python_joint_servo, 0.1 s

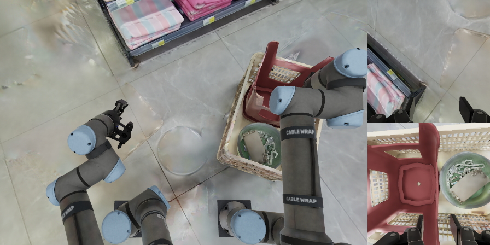R joints -96 -86 -96 -80 85 103, 480 -461 522, 14 -11 -98, -93 34 -17, 41. L joints -57 -62 -136 -43 66 148, 451 253 443, 59 -10 -80, -67 49 -56, 66. Camera 149 -4 1271, 29 0 -96, 0 -100 0
right.servo_j([-1.673, -1.500, -1.672, -1.389, 1.479, 1.805])
right.gripper.move(0.041)
left.servo_j([-0.993, -1.089, -2.373, -0.751, 1.150, 2.579])
left.gripper.move(0.066)

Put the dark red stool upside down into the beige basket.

finish()
